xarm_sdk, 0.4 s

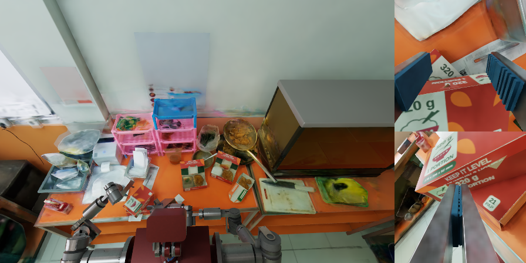R 308 200 112, 20 83 -52, 69 -50 -53, 0. L 418 344 125, 33 -1 -95, 77 -58 27, 56. Camera -88 -70 1282, 66 -4 -75, -4 -100 2
right.set_servo_cartesian([308.1, 200.0, 112.1, -134.3, -41.9, 19.8])
right.set_gripper_position(0)
left.set_servo_cartesian([418.5, 343.9, 124.9, 163.9, -10.4, 55.9])
left.set_gripper_position(645)

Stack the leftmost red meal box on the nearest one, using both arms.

right.set_servo_cartesian([296.0, 168.5, 159.2, -135.5, -41.3, 19.9])
left.set_servo_cartesian([420.1, 354.7, 176.8, 163.8, -11.5, 56.5])
left.set_gripper_position(643)
